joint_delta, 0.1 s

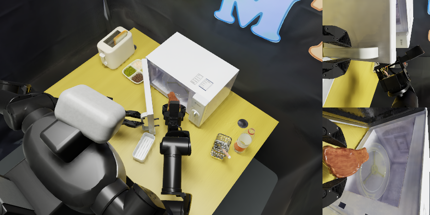R joints -19 -14 39 -96 -21 37 -2, 544 60 101, 70 53 -49, 60 -80 0, 66. L joints 24 63 -23 -127 34 0 -2, 342 101 152, 61 -71 -35, -76 -65 0, 23. Camera 16 -332 1194, 37 34 -86, 67 -74 -1

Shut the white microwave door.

R479517505531503495503460 L500500500500500500500477
